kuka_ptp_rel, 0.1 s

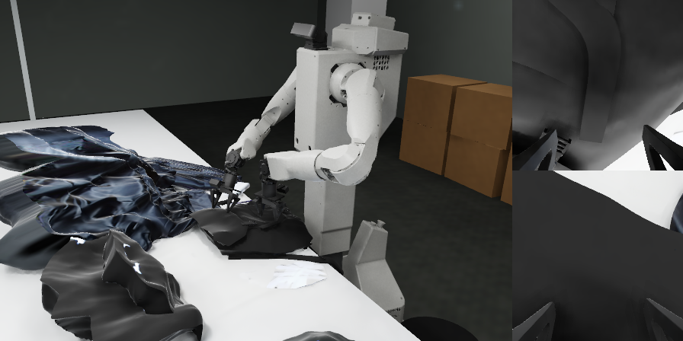R joints -26 -37 59 109 -73 -53 -39, 493 -19 115, 41 28 -87, 58 -82 1, 71. L joints 57 54 -98 -122 -33 16 73, 339 129 120, 1 0 -100, -51 86 0, 71. Camera 967 1698 927, -32 -88 -34, -94 34 0

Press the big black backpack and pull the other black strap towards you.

R: PTP_REL {A1 0.06, A2 -0.15, A3 0.17, A4 -0.21, A5 0.20, A6 0.54, A7 0.31}
R: GRIP(71.6)
L: PTP_REL {A1 -0.26, A2 -0.49, A3 -0.04, A4 0.73, A5 0.11, A6 -0.03, A7 -0.27}
L: GRIP(72.0)
